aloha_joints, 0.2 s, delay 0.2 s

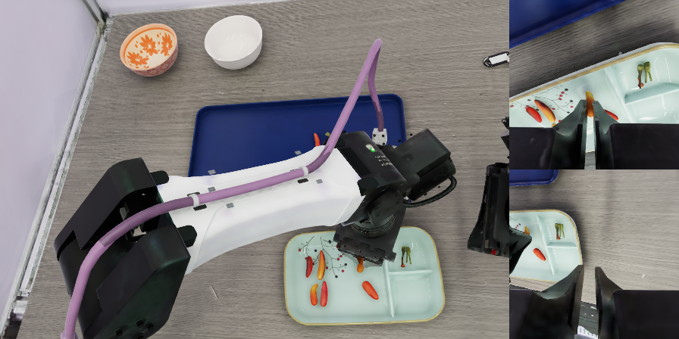R joints 32 70 48 -42 -1 36, 207 -143 103, 36 26 -90, -1 -96 -28, 12. L joints -55 115 82 -51 -5 -36, 206 -1 31, 13 -4 -99, -32 -95 -1, 7. Camera 0 0 704, 44 22 -87, 10 -97 -20
[-0.962, 2.008, 1.432, -0.883, -0.089, -0.630, 0.08, 0.561, 1.221, 0.841, -0.733, -0.018, 0.637, 0.14]

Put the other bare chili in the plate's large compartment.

[-0.970, 2.002, 1.431, -0.869, -0.107, -0.651, 0.06, 0.561, 1.221, 0.841, -0.733, -0.018, 0.637, 0.14]
